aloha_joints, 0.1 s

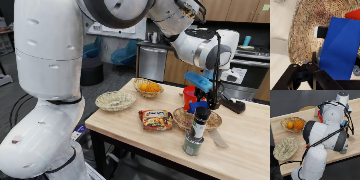R joints -58 14 30 -113 -7 126 14, 517 -296 99, -1 1 -100, 64 77 0, 64. Camera -109 -322 497, 73 48 -49, 56 -83 2
[-1.016, 0.238, 0.519, -1.979, -0.119, 2.200, 0.249, 0.73]

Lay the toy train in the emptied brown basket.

[-1.013, 0.245, 0.513, -1.998, -0.126, 2.229, 0.273, 0.27]
